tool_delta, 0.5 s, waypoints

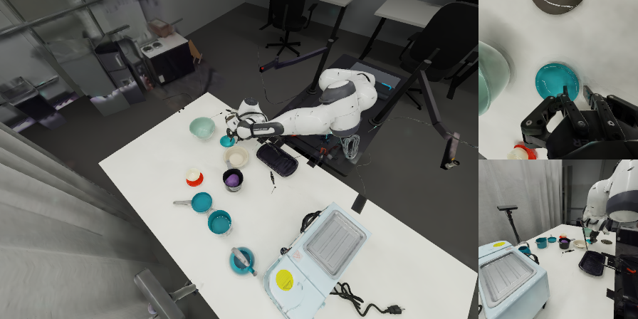R -42 964 742, -28 96 2, 95 28 -15, 35. Camera 990, -1 85 53, 100 1 0

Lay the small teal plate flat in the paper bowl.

R503496511501502499499
